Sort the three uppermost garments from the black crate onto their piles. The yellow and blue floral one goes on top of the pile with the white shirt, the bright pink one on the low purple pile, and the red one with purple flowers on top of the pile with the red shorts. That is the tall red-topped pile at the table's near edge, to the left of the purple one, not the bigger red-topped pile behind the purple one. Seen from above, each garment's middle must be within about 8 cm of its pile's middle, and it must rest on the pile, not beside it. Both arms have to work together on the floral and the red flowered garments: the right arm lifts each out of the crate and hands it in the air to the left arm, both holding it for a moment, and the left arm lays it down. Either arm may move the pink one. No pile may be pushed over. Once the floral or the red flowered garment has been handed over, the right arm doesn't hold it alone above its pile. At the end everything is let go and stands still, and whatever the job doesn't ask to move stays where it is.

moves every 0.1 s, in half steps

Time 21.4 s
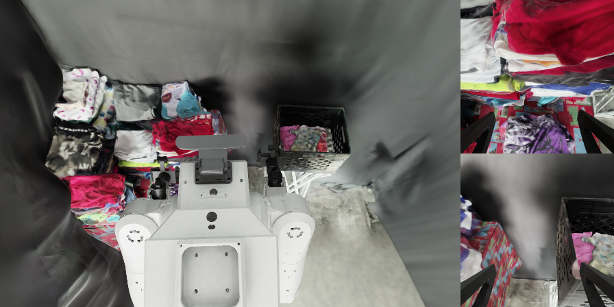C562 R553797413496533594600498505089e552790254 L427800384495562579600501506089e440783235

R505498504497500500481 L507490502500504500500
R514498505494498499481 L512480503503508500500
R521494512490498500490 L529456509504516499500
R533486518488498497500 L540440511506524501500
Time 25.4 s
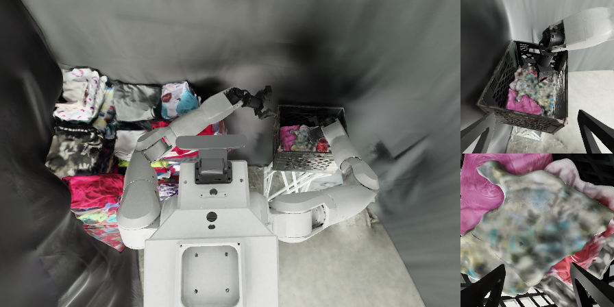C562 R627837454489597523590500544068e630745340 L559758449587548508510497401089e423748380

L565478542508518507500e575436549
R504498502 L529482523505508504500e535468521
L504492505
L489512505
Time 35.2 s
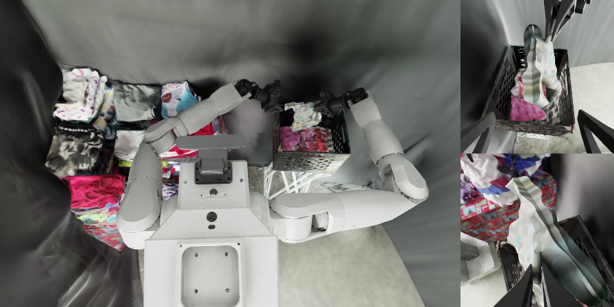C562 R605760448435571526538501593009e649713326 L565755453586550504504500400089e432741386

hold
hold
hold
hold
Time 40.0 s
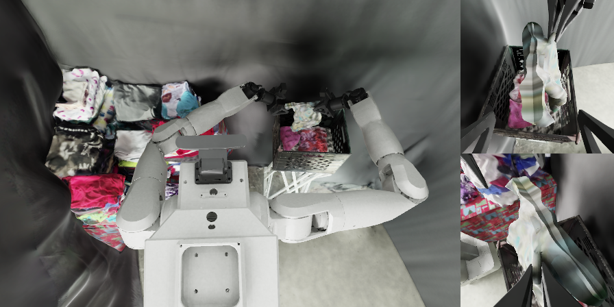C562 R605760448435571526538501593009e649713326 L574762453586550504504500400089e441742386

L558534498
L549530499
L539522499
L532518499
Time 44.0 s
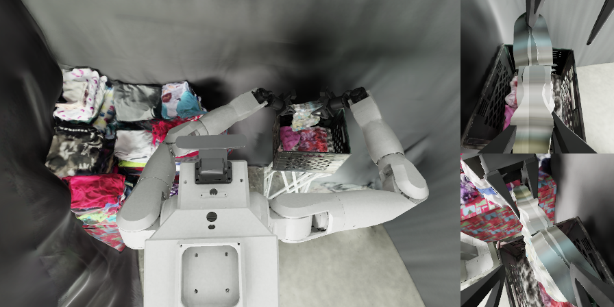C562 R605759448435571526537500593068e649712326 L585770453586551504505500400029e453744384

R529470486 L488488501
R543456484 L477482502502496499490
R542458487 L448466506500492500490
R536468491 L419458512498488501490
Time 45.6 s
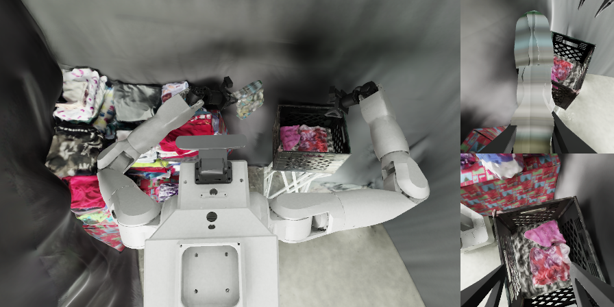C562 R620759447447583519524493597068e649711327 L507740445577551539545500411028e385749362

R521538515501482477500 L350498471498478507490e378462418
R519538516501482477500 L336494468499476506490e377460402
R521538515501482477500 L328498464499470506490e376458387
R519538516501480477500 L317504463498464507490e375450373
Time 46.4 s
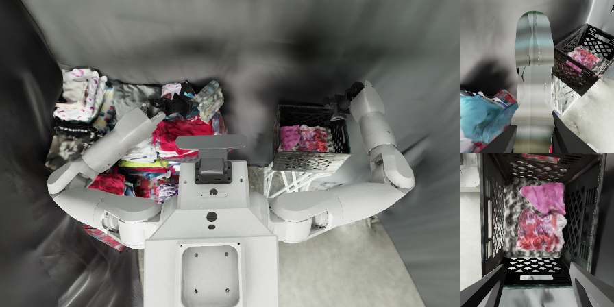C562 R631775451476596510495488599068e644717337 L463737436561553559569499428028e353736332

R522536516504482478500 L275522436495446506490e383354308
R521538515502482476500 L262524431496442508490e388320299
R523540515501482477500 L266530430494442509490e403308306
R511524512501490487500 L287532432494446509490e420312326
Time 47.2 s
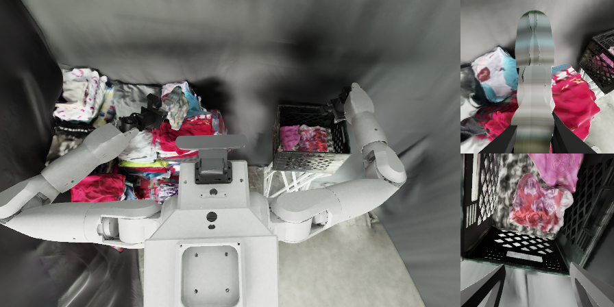C562 R639786456499600510474491596068e641720342 L427742426540554574588499453028e336709303

R513526508499488486500 L311562437496448508490e484324386
R518534511500484480500 L308598430490444507490e493336401
R522542514501482474500 L307620425489442508490e500354421
R515546514501482477500 L330648433488452501490e501402447
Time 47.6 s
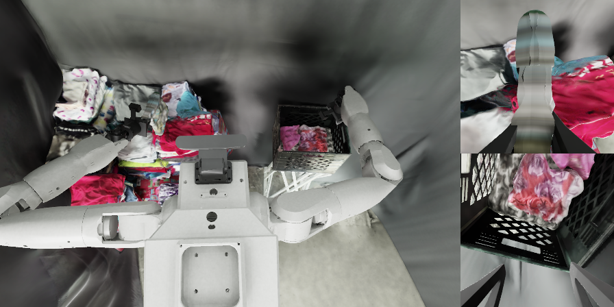C562 R644793458513599511463495593068e639723344 L405752420522555580597498475028e334693291

R517552513501482477500e484528509 L359668442488464494490e502452472
R514566509501484482500e483536510 L405666461488480487490e499508496
R508586504499488486500 L454642481490494480490
R505602496497494492500 L480582500496502474490
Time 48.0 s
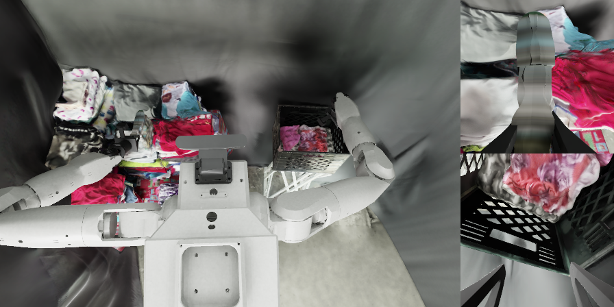C562 R648805460525596514454499589068e636728346 L389776416519555581598485487028e334691289

R499608498 L479564498492502471490
R496600501 L459564485486498473490
R496596498 L450560482482498476490
R495586496 L446562480481498477490
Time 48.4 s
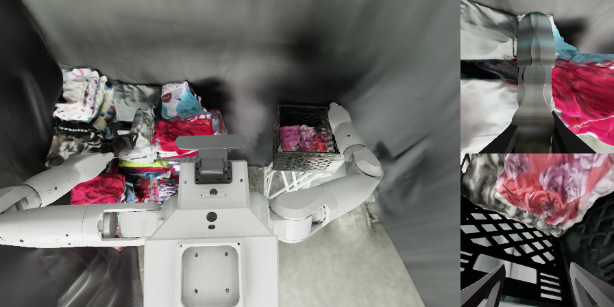C562 R648823461525596514454499589068e630736350 L386778418534550580591462484028e334693289

R495580496 L443564480479496481490
R494570499 L447566479476496480490
R494564499 L455568476473496480490
R493556500 L461572474473498480490
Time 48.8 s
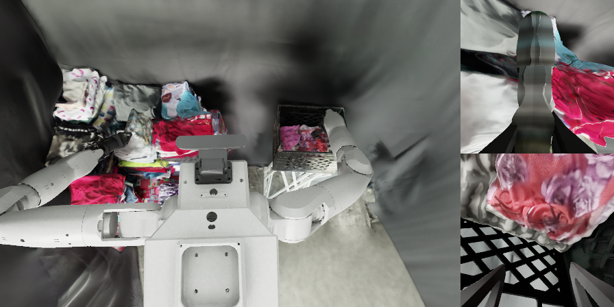C562 R649835461525596514454499589068e625741353 L378780420542548577584447488028e334694289

R494550499 L464572471473498480490
R494540499 L468576469472498478490
R494532499 L475578469471500477490
R497524500 L484556482478498474490
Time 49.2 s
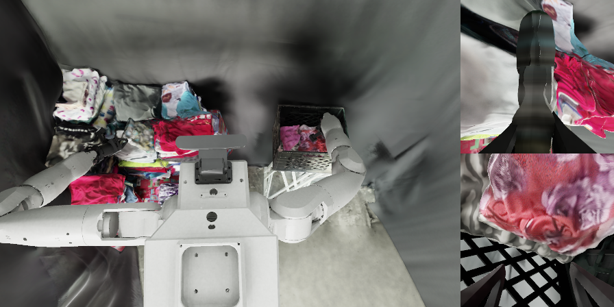C562 R648843461525596514454499589068e621745355 L370793417548553570573432501028e335700291

R497518500 L484536495482498476490
R497510500 L485534496484498477490
R497506500 L485536493485498479490
R497502500 L488530494487498482490
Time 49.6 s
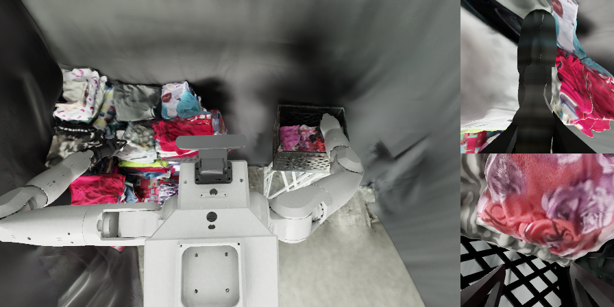C562 R648845461525596514454499589068e620746356 L368797417556550566561421509028e335706293

L490528493488498487490
L491524491491500491490
L494520492494500495490
L497516490493500498490
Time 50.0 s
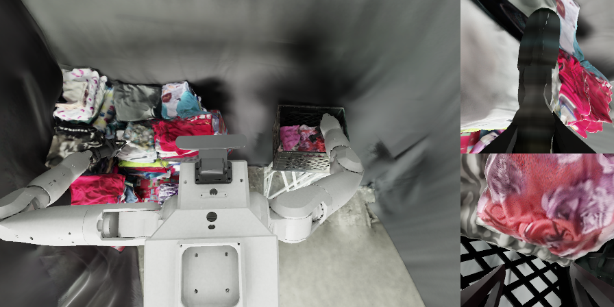C562 R648845461525596514454499589068e620746356 L367799418558548565555417512027e336709294

L499514488
L499512488
L497512490
L497512490
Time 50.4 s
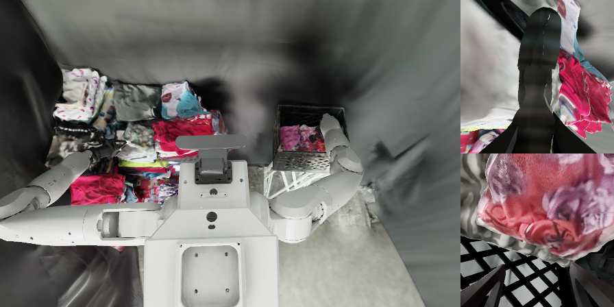C562 R648845460525596514454500589068e620746356 L367799418558548565555417513027e336710294

L499508491
L498506494
L499504496
L500504497
L500504497
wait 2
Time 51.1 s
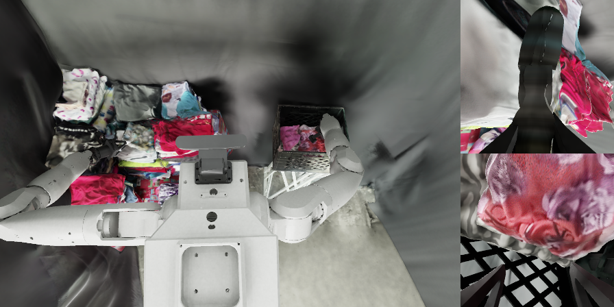C562 R648845460525596514454500589068e620746356 L367800417558549565555417513027e336710294

hold
hold
hold
hold
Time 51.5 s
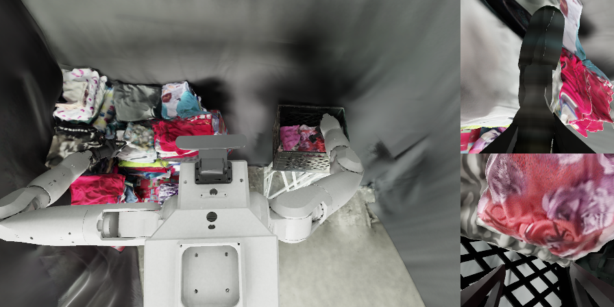C562 R648845460525596514454500589068e620746356 L367800417558549564555418514027e336710294

R501506502500498500500
R501510504500494497500
R499510506500494497500
R496512508502494499500
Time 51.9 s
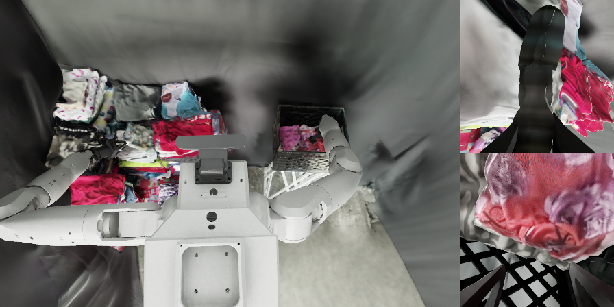C562 R648847461525596515450500587068e619746356 L367800417558549564555418514027e336710294

R495512511502494499500
R499510506
R498510507500496497500
R497510510503494498500
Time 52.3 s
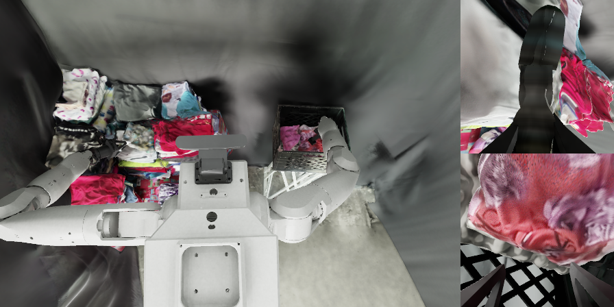C562 R648850461526595516447500585068e617748358 L367800417558549564555418514027e336710294

R498510507
R498512504
R498512504
R497510502
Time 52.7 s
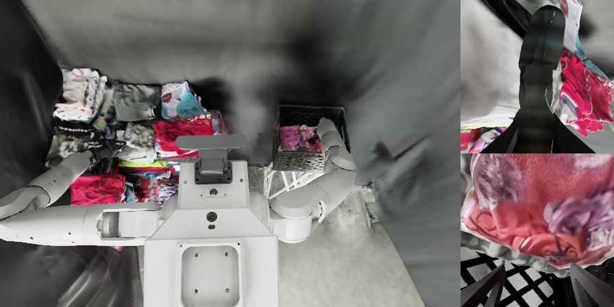C562 R648852462527595517447500585068e615749359 L367800417558550564555418514027e336710294

R495510504
R498514504
R501512502
R497512502
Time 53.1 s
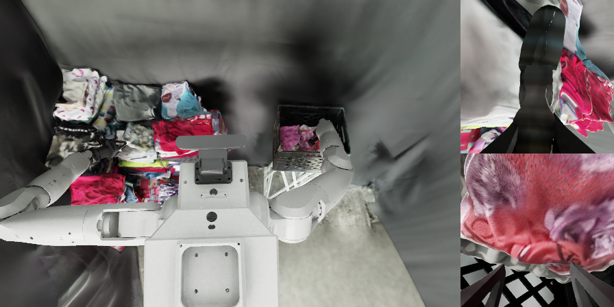C562 R649855462527595517447500585068e613750360 L367800417558550564555418514027e336710294

R497512502
R494512505
R500500500
R500500500
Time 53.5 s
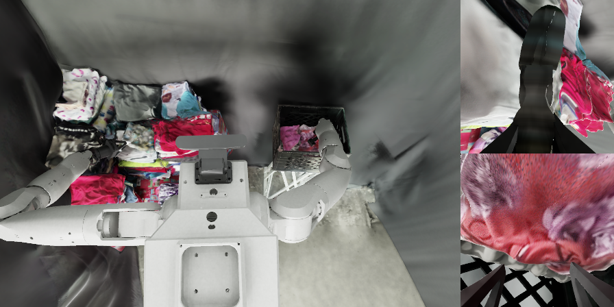C562 R649855463527595517446500584068e611751361 L367800417558550564555418514027e336710294

hold
hold
hold
R500502500499502498460 L498500501500500500526
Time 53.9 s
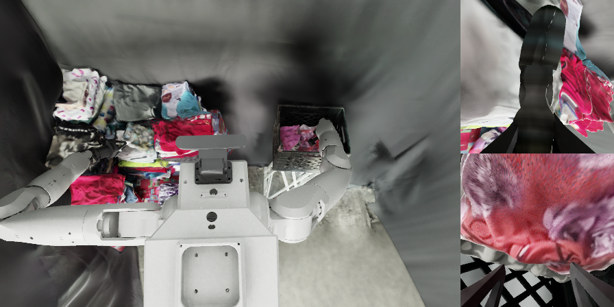C562 R649855463527595517446500584061e611750361 L367800417558550564555418514028e336710294

R500502500499502498460 L498498501500500500526
R494500505500500500460 L500498500500500500521
R491502501500498500466
R497502500500500500481
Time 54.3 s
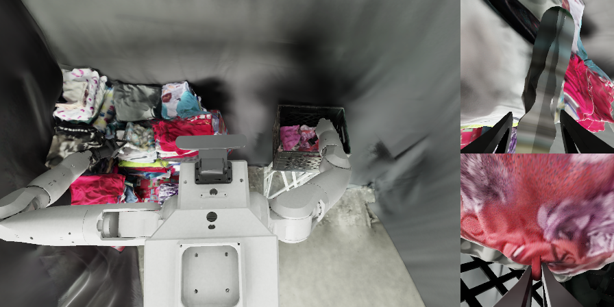C562 R649855463527595518447500585009e611750361 L366800417558550564555418514051e336710294

R505500496500502500491
R502500496500500500491
R502500499500500500491
hold
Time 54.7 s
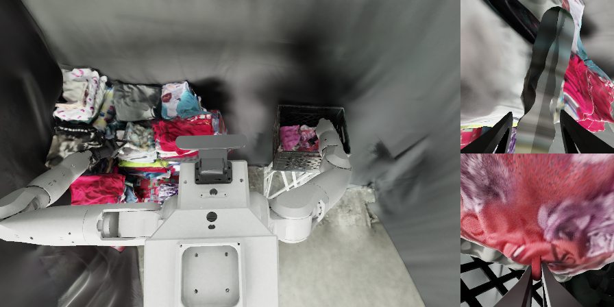C562 R649855463527595518447499585009e611750361 L366800417558550564555418514051e336709293

hold
L491494491
L484488485
L467474465
L452464451
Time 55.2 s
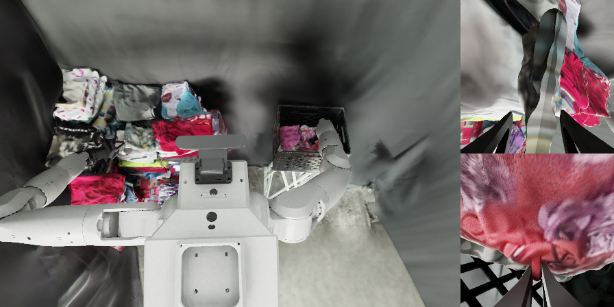C562 R649855463527595518447500585009e611750361 L365798414559549564555417513051e335706292

L445440441500500507500
L446424440501500512500
L466416453501500514500
L480416465500500517500e509394471
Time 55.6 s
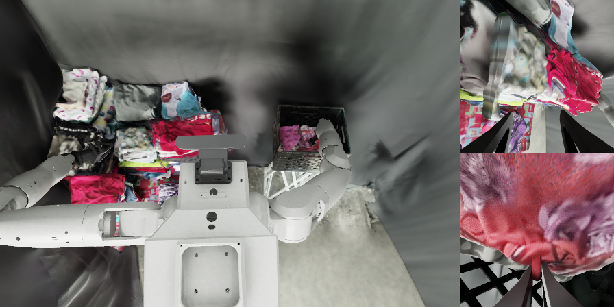C562 R649855463527595518447500585009e611750361 L356784403556552564560421513051e335686286

L492436479501500514500
L493458488501500509500
L499482496
L500498497
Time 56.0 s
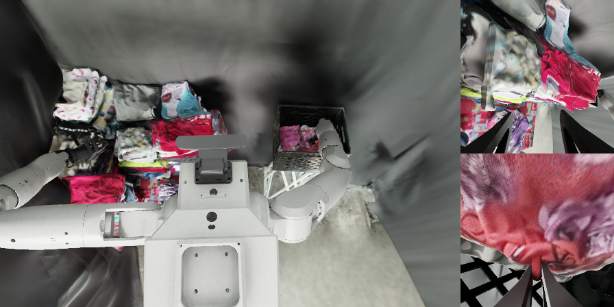C562 R649855463527595518447500585009e611750361 L355776401554554564564424511051e336676283

L499504498
L499504498
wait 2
R500496500 L506490501500498503539
R500492500 L510478503499498506538
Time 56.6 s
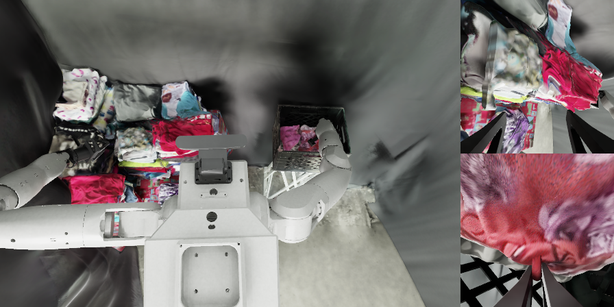C562 R649855463527595517446500584009e611750361 L356776400553556564564424513074e336674283

R503482498 L525450507501500512525
R502476499 L527426513505500516506
R503468500 L549400524508502521500e514454468
R513458501 L564398527508502524500e513466463
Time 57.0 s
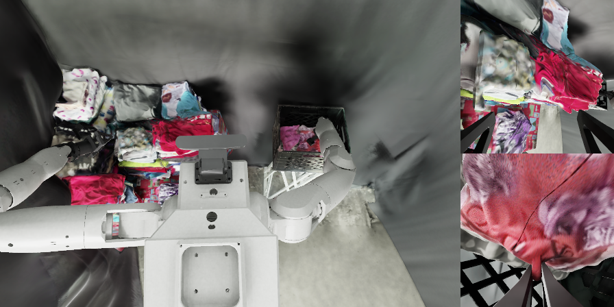C562 R646852462526595517445501584009e615748359 L362764402545561565573433513089e338668280

R513448501 L598414543519508516500
R513442501 L624432555530516503500
R514432502 L626466557530516500500
R516422505 L624494551524514500500
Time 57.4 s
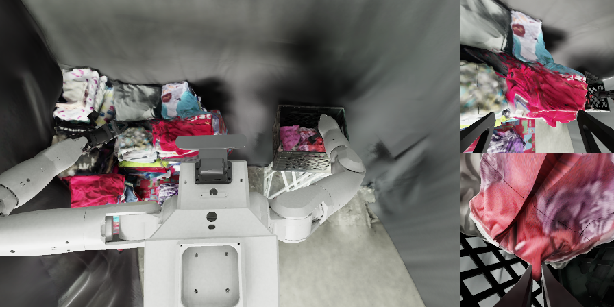C562 R646843461526595515445502584009e622744355 L383752413547551572577437495089e337673281

R515410507 L629488552526514498500
R513404508 L630482556528514497500
R506398505 L628484553526516498500
R501396502 L629486552526516498500
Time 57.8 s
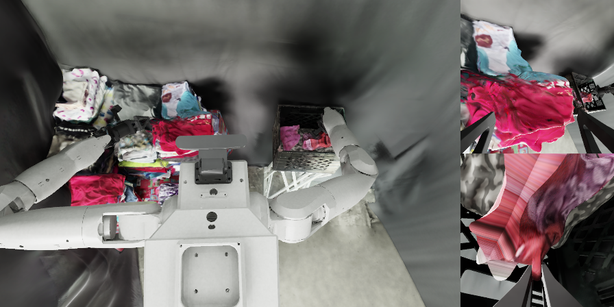C562 R645828460526595515445502584009e629737351 L406751423553539575576440477089e335691289

R493394500502502503491 L627486546518516494500e503622562
R498428507 L600490531510512493500e505592548
R493428508501504504491e513484491 L598484533507514492500e512592553
R500454500 L576478526507512492500
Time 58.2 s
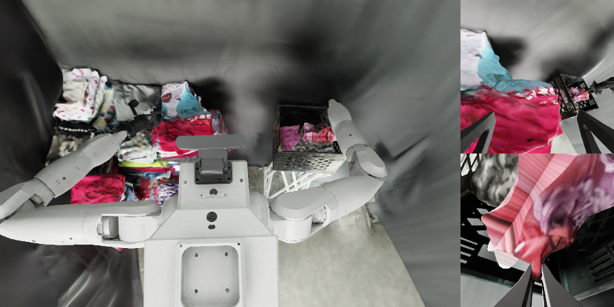C562 R644813461525596514448501585009e633732348 L424747430561531573572439466089e336708299

R480442500499500508491 L579494520499512488500
R488462497 L562518507491510491500
R488442494498502504491 L573502516493512490500
R500448503 L564494513494512492500
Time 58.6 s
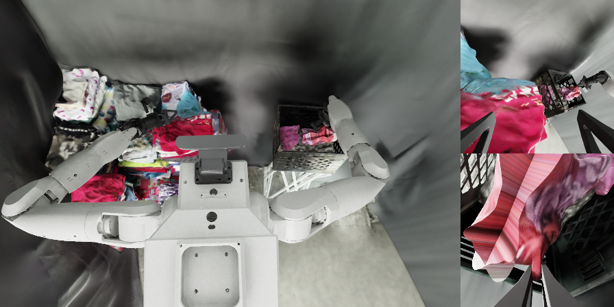C562 R639808458520597510447503585009e635731347 L438749432568531567566434464089e339720306

R485430503502504506491 L575492517495512489500
R489450505 L562494514496510491500
R477438499500502507491 L573494516496512491500e536572546
R488452501 L564496510494512492500e534564540
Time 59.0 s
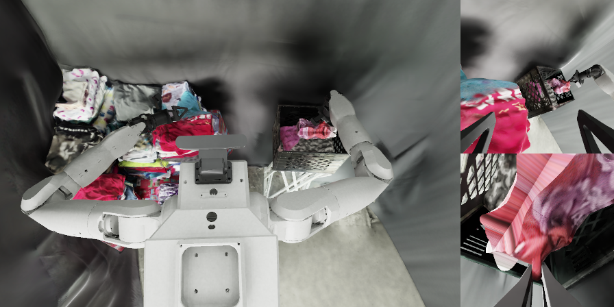C562 R634799458516598508448501585009e636728347 L450747434574529560559429461089e344731315

R482436499499504506491 L576498516495512489500e544572550
R492450503 L569504509493512490500
R483436500499504506491 L578500512493514490500
R488450504 L561494512496510491500
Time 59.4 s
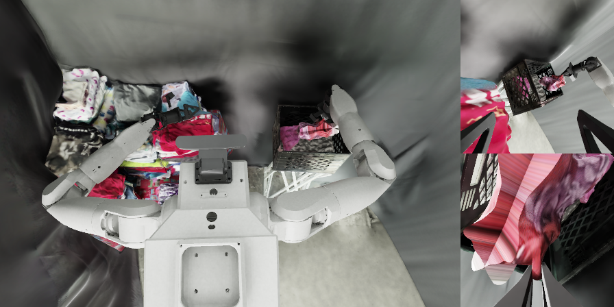C562 R630791457514599505449503586009e637726347 L464749436581527552551424461089e352742323

R477436502500502507491 L584490520495512489500
R470422500500504507491 L614494521489520485500
R465410496499504508491 L641496524487524482500e605582589
R467408499499502508491 L655488526487526479500e620584593
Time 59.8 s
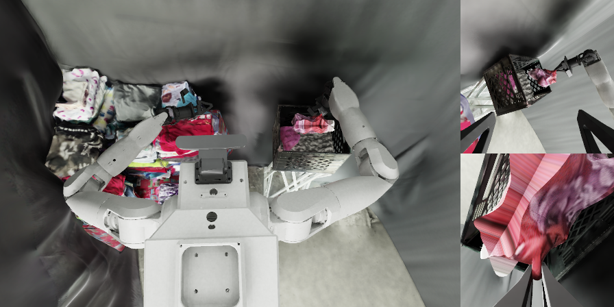C562 R623779455508600502450502587009e638723347 L481748439588523542541418461089e364751335

R473416497499504508491 L664494524486528478500e630578593
R473426497500504507491 L675500526485530476500e641568598
R476432498500504507491 L687506522481530477500e651560598
R476436498500504507491 L699512516476532478500e661552598
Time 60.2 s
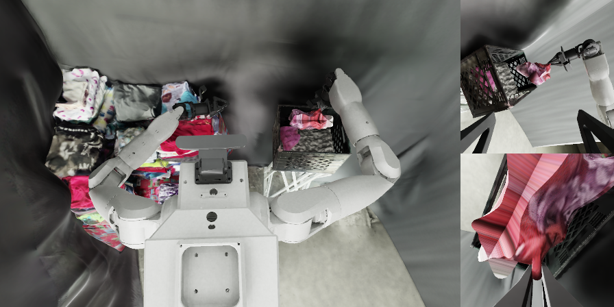C562 R617767454503600499451502587009e638720348 L502750443594518530529412463089e380761347

R479440498499504506491e506468505 L705522509473532480500e665544595
R482444499499502506491e506464505 L711528505471534481500e671536588
R487444499 L709534499470534482500e672528583
R491446501502504503491 L707540495470532482500e673522574
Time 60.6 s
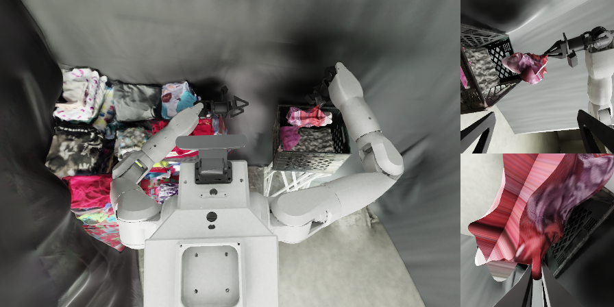C562 R612759453500600497452502588009e638715350 L526755444598513515517406472089e400766357

R493458500 L694538495471530484500e664514566
R494468499501502504491 L682536491473528487500e657506559
R494476499e507470500 L657530492477524489500e640498549
R496476501e507466500 L636526493480520490500e621492541
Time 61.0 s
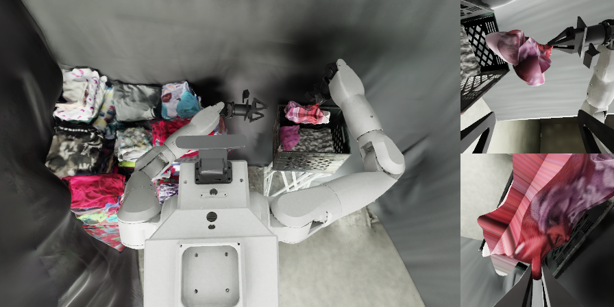C562 R610756452498600496452503588009e638713350 L550761443600508500508402484089e420767365

R504472505 L602516495485516493500e592488532
R506474505 L572510497491512494500
R508480504 L536500501495506496500
R506490501 L518504507
